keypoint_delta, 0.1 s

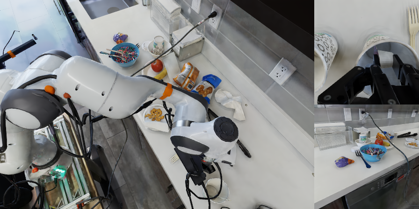R 168 786 189, -3 100 -1, -46 -1 89, 26. Camera 880, 0 86 51, 100 0 0

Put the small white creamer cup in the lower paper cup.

R499508499499499516513500487
